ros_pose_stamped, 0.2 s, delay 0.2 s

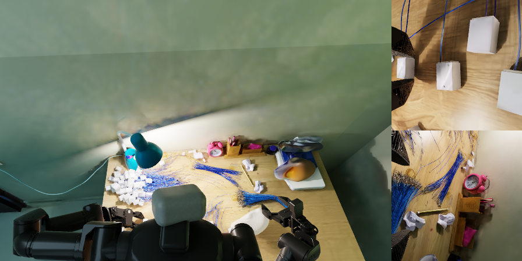R 271 -437 221, 74 34 -58, 40 -92 -2, 92. L 195 217 16, 5 -50 -87, 99 11 0, 31. Camera -106 -42 1388, 56 -1 -83, 1 -100 3
right_pose: {position: {x: 0.2711, y: -0.4370, z: 0.2215}, orientation: {x: -0.871, y: -0.177, z: -0.446, w: 0.105}}
right_gripper: {position: 0.0924}
left_pose: {position: {x: 0.1954, y: 0.2173, z: 0.0164}, orientation: {x: 0.644, y: 0.720, z: -0.175, w: 0.192}}
left_gripper: {position: 0.0315}

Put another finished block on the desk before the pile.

left_pose: {position: {x: 0.1942, y: 0.2168, z: 0.0143}, orientation: {x: 0.644, y: 0.719, z: -0.176, w: 0.192}}
left_gripper: {position: 0.0468}
